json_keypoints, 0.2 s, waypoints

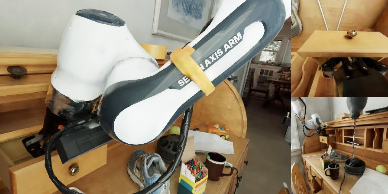R 730 261 187, 46 -3 -89, 6 100 0, 17. Camera 359 468 451, 52 -82 -25, -83 -55 10
{"arm": {"points": [675.1, 264.6, 293.4, 729.1, 242.7, 186.9, 731.3, 280.0, 186.9]}}

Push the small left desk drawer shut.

{"arm": {"points": [674.0, 263.8, 295.3, 727.8, 241.7, 188.6, 729.9, 279.6, 188.6]}}
